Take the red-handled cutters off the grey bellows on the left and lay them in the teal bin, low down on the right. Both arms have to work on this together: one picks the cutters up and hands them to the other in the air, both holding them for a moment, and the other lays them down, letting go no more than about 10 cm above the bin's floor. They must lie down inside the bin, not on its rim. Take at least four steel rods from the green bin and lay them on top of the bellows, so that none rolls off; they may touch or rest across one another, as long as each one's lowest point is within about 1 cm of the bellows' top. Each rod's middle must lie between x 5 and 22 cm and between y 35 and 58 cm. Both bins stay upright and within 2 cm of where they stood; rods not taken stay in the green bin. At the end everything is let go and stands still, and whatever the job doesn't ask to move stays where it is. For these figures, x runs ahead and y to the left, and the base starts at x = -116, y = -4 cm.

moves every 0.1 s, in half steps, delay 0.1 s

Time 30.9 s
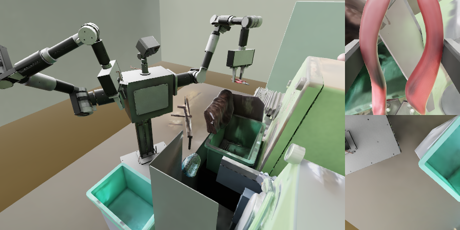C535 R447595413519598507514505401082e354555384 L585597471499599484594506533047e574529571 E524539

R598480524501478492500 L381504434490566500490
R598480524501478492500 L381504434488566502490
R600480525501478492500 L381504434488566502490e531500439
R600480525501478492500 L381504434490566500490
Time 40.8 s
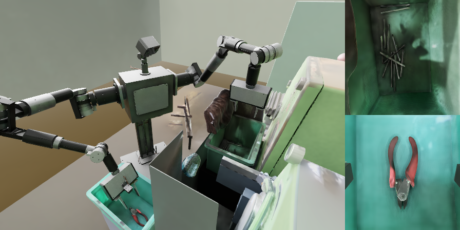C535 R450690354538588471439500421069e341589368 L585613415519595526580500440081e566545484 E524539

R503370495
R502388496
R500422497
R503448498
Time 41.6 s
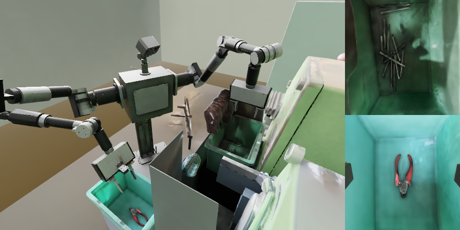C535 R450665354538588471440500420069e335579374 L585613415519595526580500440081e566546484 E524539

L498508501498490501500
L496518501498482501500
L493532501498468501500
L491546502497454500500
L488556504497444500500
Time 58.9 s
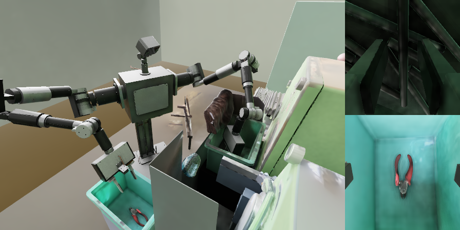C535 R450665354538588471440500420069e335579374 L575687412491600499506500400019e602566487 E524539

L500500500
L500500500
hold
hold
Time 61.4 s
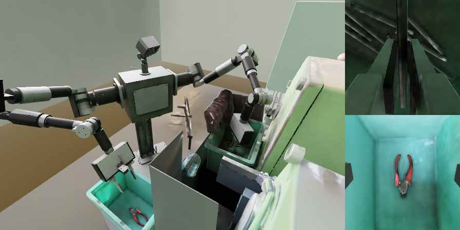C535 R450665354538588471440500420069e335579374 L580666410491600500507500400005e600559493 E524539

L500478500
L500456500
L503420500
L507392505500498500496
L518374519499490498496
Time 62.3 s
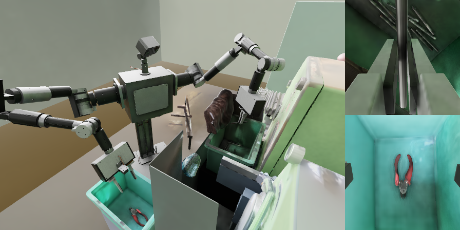C535 R450665354538588471440500420069e335579374 L585626419491600499517500401005e597546508 E524539

L548396559499480498496
L553422570497478500496
L562444581498478501496
L575466596498476501496
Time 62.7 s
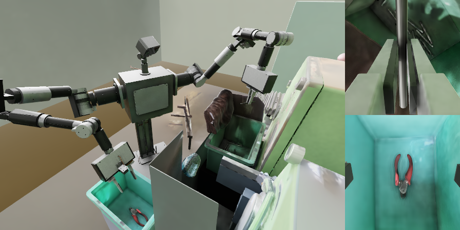C535 R450665354538588471440500420069e334579374 L596606432492600497532500405005e598541523 E524539

L581484604498474501496
L583494610500474500496
L583496610500474500496
L583498610498474501496
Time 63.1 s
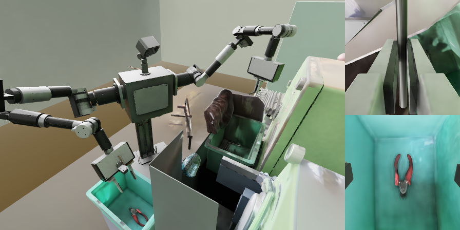C535 R450665354538588471440500420069e334579374 L616603458493600496552500414005e606545547 E524539

L585500609498474501496
L587512599498476501496
L590524589498478501496
L594542579498478501496e527548563
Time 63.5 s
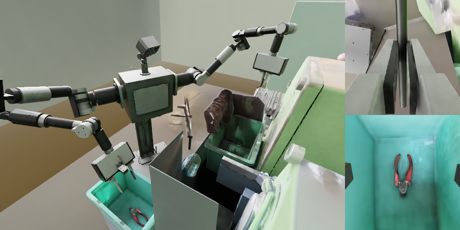C535 R450665354538588471440500420069e334579374 L632605477494600494565500424005e612552563 E524539

L596554569498480501496e529550551
L599568559500482500496
L600578551500482500496
L593576546498482501496
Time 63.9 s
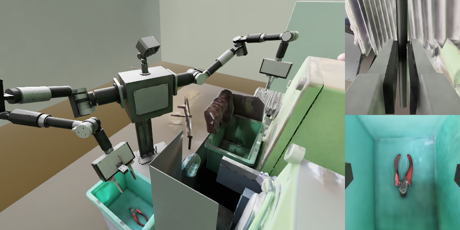C535 R450665354538588471440500420069e334579374 L653618492495600494575500434005e618563573 E524539

L587570541498484501496
L562556530498490501496
L539546520500494500496
L523538510
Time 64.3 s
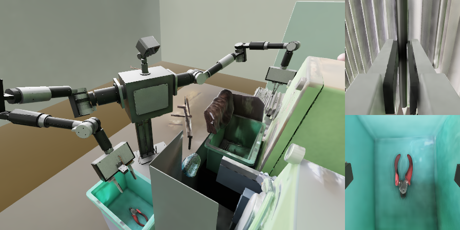C535 R450665354538588471440500420069e334579374 L670633500495600494582500442005e624574577 E524539

L512534506500498500496
L504532502
L500530500
L500516500
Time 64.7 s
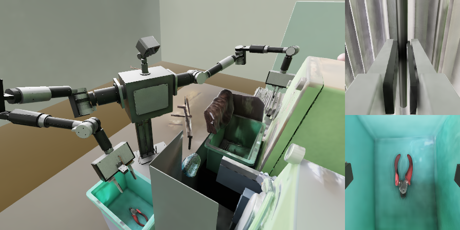C535 R450665354538588471440500420069e334579374 L672639501496600493582500443005e626578578 E524539

hold
hold
hold
L500500500500500500514
L500500500500498500511
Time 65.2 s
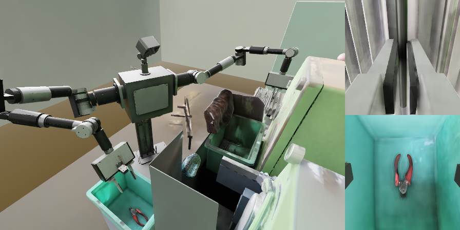C535 R450665354538588471440500420069e334579374 L672641501495600493582500443009e626580578 E524539

hold
hold
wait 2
L497478500
L497458500
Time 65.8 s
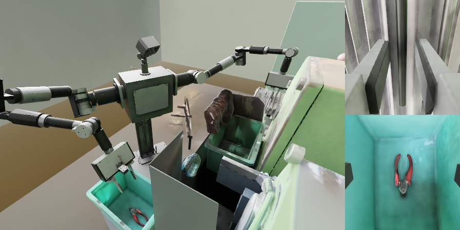C535 R450665354538588471440500420069e334579374 L672640501495600493582500443016e626579578 E524539

L480440491
L461432480
L432424467503498497500
L409424457
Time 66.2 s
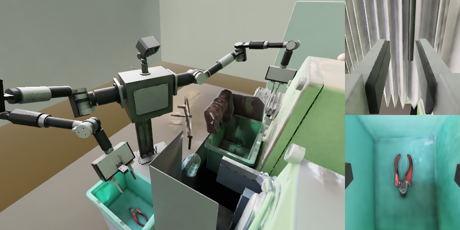C535 R450665354538588471440500420069e335579374 L664626497496600493583500445015e621569575 E524539

L401424454506498498500
L400424452506498498500
L402434442505498496540
L405444435506496495540
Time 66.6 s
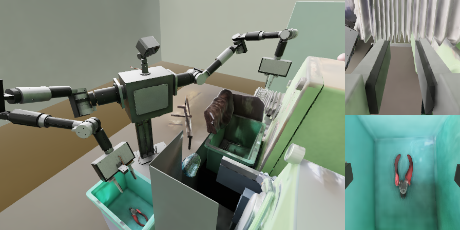C535 R450665354538588471440500420069e335579374 L645612487497600496584501446028e613556569 E524539

L407460426509496495540
L410472416509496495526
L414486405509494495507
L416496395511494494500
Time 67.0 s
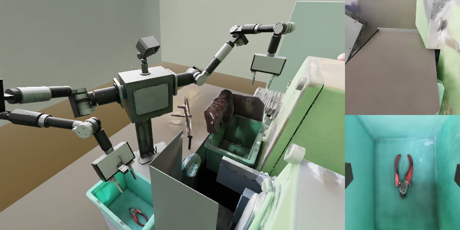C535 R450665354538588471440500420069e335579374 L625604471499600501586501449081e603542554 E524539

L417502393511494494500
L416502395511494494500
L416506395511494494500
L419510396511494494500
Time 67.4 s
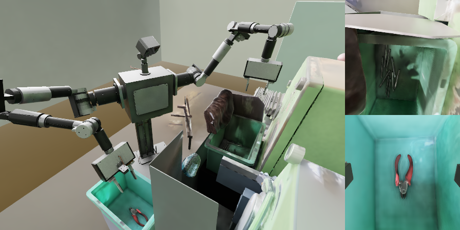C535 R450665354538588471440500420069e335579374 L605603445503600509589501454081e589535527 E524539

L429530408511494494500
L437550418511494494500
L449578433511494494500
L460596447509494495500
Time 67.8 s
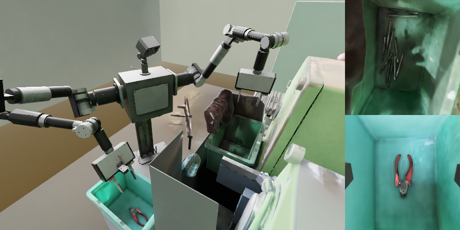C535 R450665354538588471440500420069e335579374 L592611429506599515591501458081e579536506 E524539

L468616459509494495500
L474628464509494495500
L480632475510496497500
L484630480507496497500
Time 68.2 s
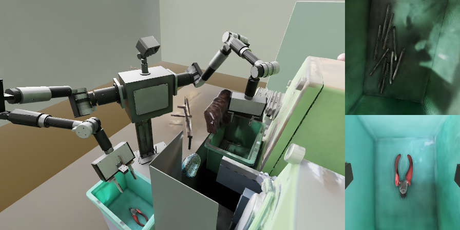C535 R450665354538588471440500420069e335579374 L586635419509597521592500462081e575543491 E524539

L490614490504498499500
L494596499
L498568501e498520476
L500544503e495512484
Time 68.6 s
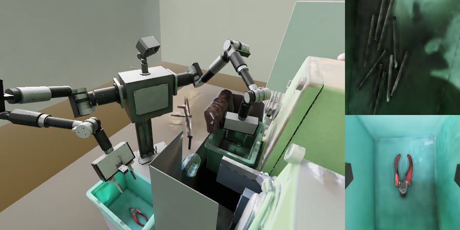C535 R450665354538588471440500420069e334579374 L583658417509597523593500463081e575550482 E524539

L501520502
L501506502
hold
hold
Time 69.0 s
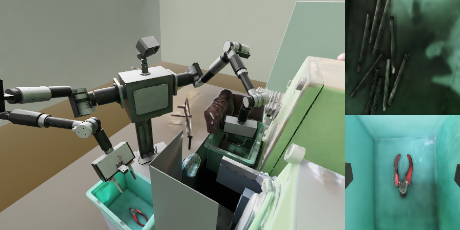C535 R450665354538588471440500420069e334579374 L584662417509597523593500463081e575552480 E524539

hold
L496516501501498502460
L493532501503498503460
L491550505504500505460
L489562506503502507468
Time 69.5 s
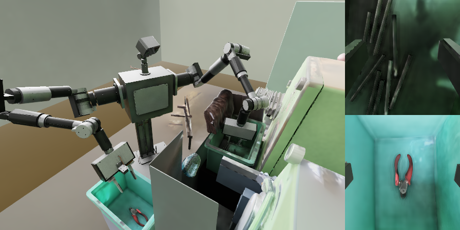C535 R450665354538588471440500420069e334579374 L583668417507597524593502463026e576555478 E524539

L488564507503500507487
L488560504503500507500
L493550503
L497540503
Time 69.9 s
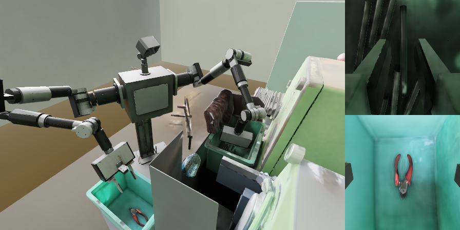C535 R450665354538588471440500420069e334579374 L580679418503596526593507463014e579560475 E524539

L498530501
L498526501
L498516501
hold
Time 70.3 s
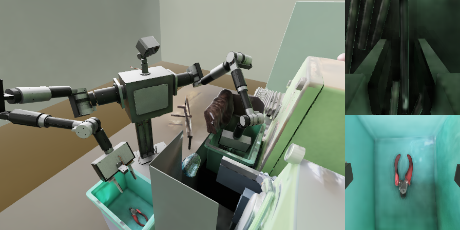C535 R450665354538588471440500420069e334579374 L580685418502596526593508463014e580563473 E524539

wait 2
L503500500
L504500499
L503500497
L502502499
L501504502
L501504502
